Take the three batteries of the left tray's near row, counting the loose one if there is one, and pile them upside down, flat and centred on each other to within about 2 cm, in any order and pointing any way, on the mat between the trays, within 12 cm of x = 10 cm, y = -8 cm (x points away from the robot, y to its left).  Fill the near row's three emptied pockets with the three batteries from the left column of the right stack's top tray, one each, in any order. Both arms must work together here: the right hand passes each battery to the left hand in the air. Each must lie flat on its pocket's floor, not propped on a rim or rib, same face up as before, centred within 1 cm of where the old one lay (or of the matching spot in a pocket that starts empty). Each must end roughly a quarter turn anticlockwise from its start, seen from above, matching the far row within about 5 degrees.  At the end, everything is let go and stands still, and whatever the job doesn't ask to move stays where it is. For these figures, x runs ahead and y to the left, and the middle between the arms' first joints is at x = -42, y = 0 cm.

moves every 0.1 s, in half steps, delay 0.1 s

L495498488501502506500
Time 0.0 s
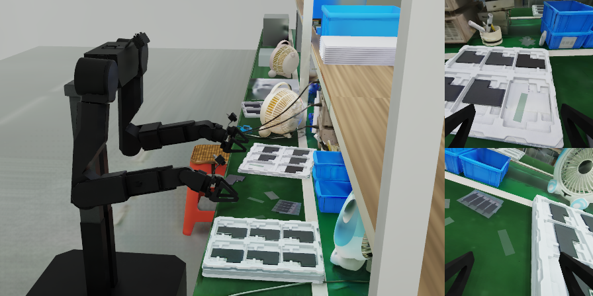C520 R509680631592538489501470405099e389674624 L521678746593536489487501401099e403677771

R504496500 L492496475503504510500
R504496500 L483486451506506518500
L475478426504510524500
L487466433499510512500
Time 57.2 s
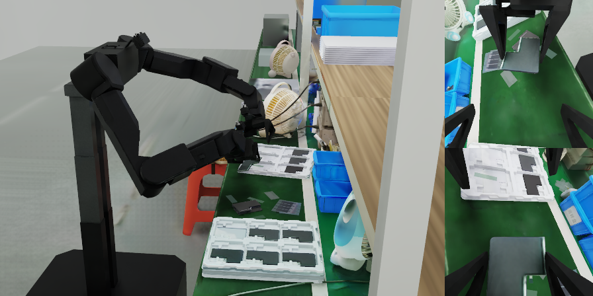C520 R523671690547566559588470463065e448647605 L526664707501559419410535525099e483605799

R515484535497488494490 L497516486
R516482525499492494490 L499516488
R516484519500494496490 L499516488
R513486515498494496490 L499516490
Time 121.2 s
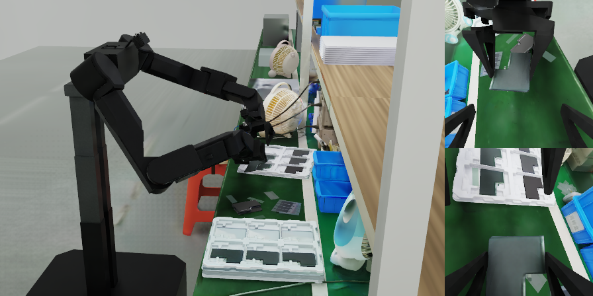C520 R528672693544567560590471467065e450651613 L526666704498558418410534526099e481615798

R496472524501492492490 L506514503
R496472524501490492490 L508514503
R496472524499492492490 L509514505
R500472520501494492490 L508514503
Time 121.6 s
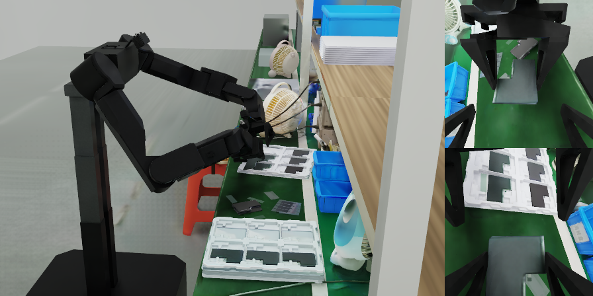C520 R526672696542567561591470471065e452650614 L526666704499558418410534526099e481616797

R498474520501492492490 L509512505
R498476518501492494490 L507512505
R500474518501494494490 L509512505
R501476512501496494490 L509512505
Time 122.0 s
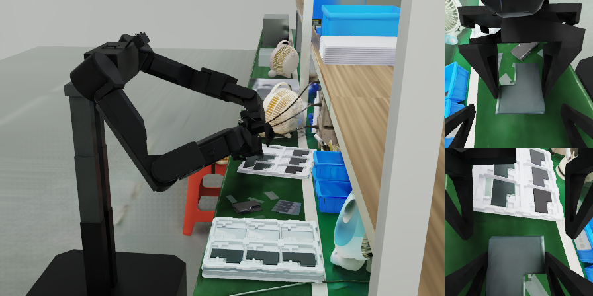C520 R526671700541567563591469474065e453650615 L526666703499558418410534526099e481616797

R501480506 L509512505
R502480502 L507510507
R504480502 L505508508
R504480502 L502504504
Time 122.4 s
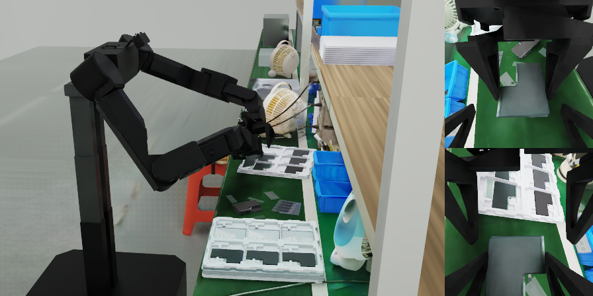C520 R526671700541567563591468474065e453650616 L527667703499558419409534525099e481616797

R502482502 L502504504
R500486500
R500492498
R502496498
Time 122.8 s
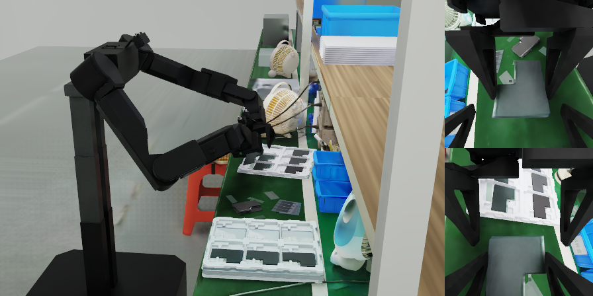C520 R526669701541565563591467475065e454650616 L527667704500558419409534525099e481616797

hold
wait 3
L498500500500500500460
L498500502500500500460
L496500502500500500466
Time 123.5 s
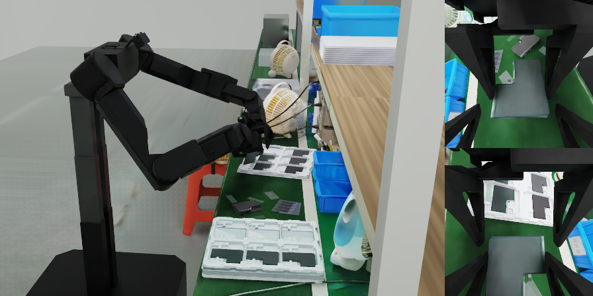C520 R526668700542565563591467475065e454650616 L527668704499559419409534525066e481617797

L496500500500500498487
L496498498500500498488
L496498496500500500488
R500500500500500500514 L496498498500500500488
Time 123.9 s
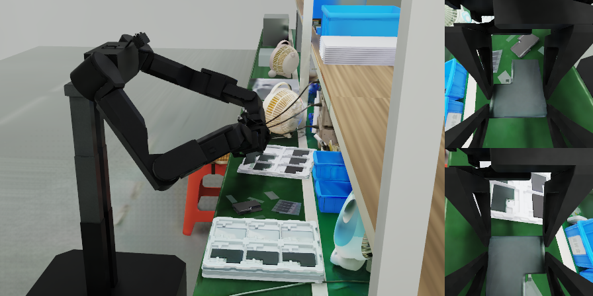C520 R526669700541566563591467475065e454650616 L527668703500559419409534525065e481617797

R500500500500500500514
R500500500500500500511 L498498498
L496494496
L498494498
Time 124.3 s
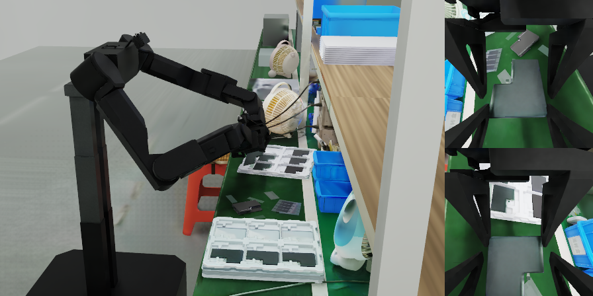C520 R526668700541566563591466475077e454650616 L526669703500559419409534525065e481617797

L498494498
L500494498
R498498496 L500496504
R495494490 L503496506
R488486481502502502500 L508498525504500500490
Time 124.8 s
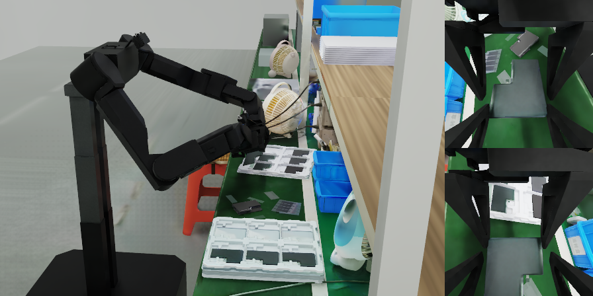C520 R525668701541565564591466476077e453649615 L526669703500559419409534525065e481617797

R487484467502506502500 L512498541508498499490
R488488459502512502500 L522498564512494499490
R484494463505512506500 L530494579514494499490
R478506476505508508500 L529492570514494499490
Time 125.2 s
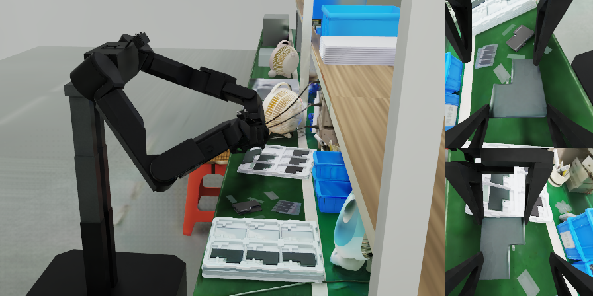C520 R524662695545564563589467470077e451649612 L527668714499564423409531527065e480614801

R482512476503510506500 L531498569512494501490
R485508473503510506500 L531502575512494501490
R481508474505510506500 L537504589516492500490
R488510477503508506500 L533500569512492499490
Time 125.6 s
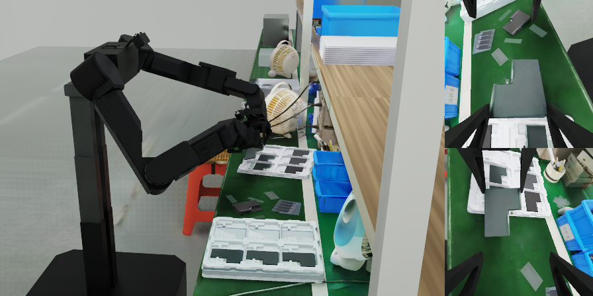C520 R523661692547563561588469464077e448651610 L529669724498569428408528529065e479610804

R484514477503508506500 L533498567510492499490
R486514475503510506500 L527500570510494501490
R483518470505510508500 L533502587514490501490
R486518477503506508500 L533500573512490499490
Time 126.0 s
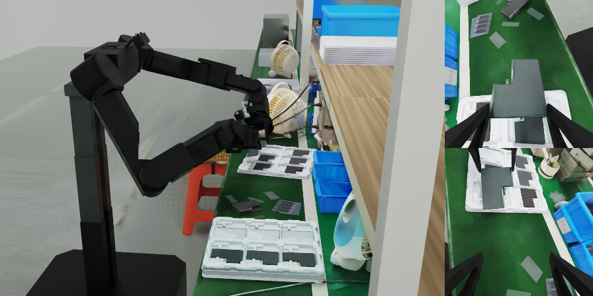C520 R521661688549563560587471459077e444652608 L533669737500574433407525528065e478605807

R488516475503508506500 L529500570510492499490
R488514475505510506500 L527500572512494501490
R483518470505510506500 L531500587514492501490
R486520475501508506500 L531496573512490499490
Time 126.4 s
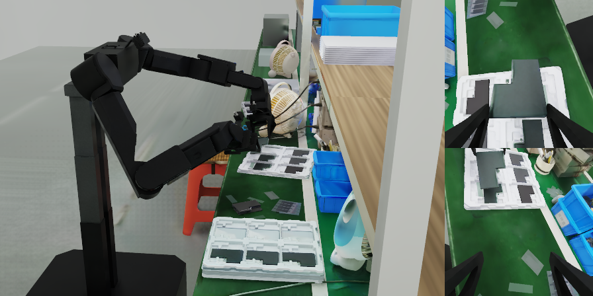C520 R521662684551562559585473454077e441653606 L536670747499578437407523530065e478602808

R486516477503508506500 L527498572510490501490
R486514475505508506500 L525498574510494501490
R483518470503510508500 L533500589516492500490
R486520475501508508500 L527496570512492501490
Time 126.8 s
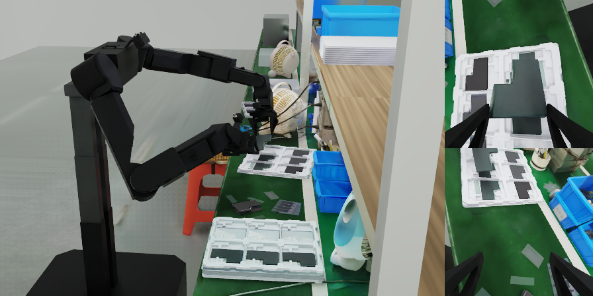C520 R519662680553563557583476449077e438654605 L540670761500582443406520529065e478598808

R486514479503508506500 L525496570510492501490
R486514475505510506500 L526498578512494501490
R483518470505510508500 L531500589514490501490
R486520475503508508500 L527496566512492499490
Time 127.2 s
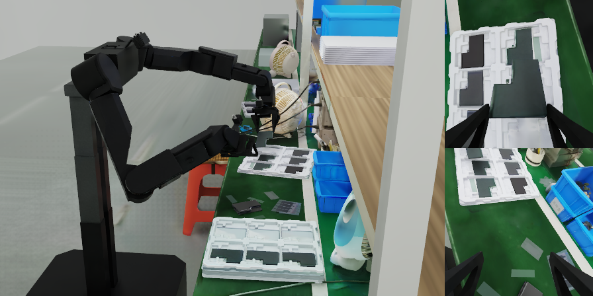C520 R518663677555562556581478445077e435655603 L542671773500586448406517528065e479594807

R485518473503508506500 L524502564512492499490
R483516472503510506500 L525504568514494499490
R483518468503512508500 L527506574516492500490
R481518466505512508500 L526516560514492501490
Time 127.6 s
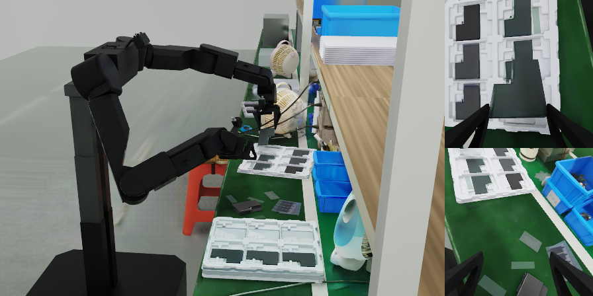C520 R517663673557562553577481440077e430656601 L544673785500589455405514527065e481593804

R480516462505514508500 L525528552514494501490
R477520454505516510500 L517538532510496501490
R478520456505516510500 L510544521506494499490
R480518456505516508500 L499544510
